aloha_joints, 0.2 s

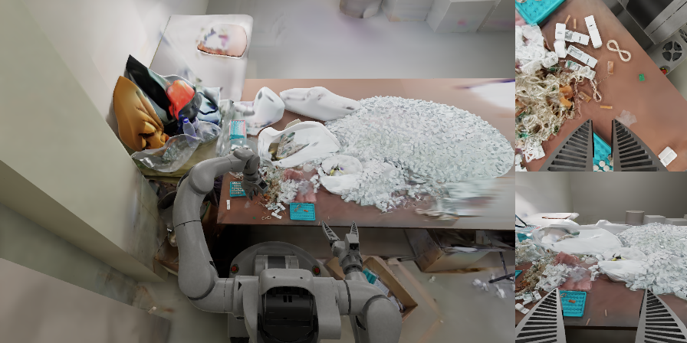R joints -144 5 8 -167 4 -25 7, 349 -260 198, 92 0 -39, 0 -100 -1, 119. L joints -35 19 138 -73 -29 -3 -54, 565 122 55, 1 -1 -100, -74 67 -2, 27. Camera -131 50 1296, 57 3 -82, 2 -100 -3
[-0.605, 0.325, 2.412, -1.271, -0.503, -0.054, -0.947, 0.23, -2.519, 0.084, 0.142, -2.911, 0.071, -0.435, 0.122, 0.99]

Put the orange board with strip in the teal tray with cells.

[-0.589, 0.315, 2.418, -1.253, -0.482, -0.088, -0.948, 0.22, -2.519, 0.084, 0.142, -2.911, 0.071, -0.435, 0.122, 0.99]
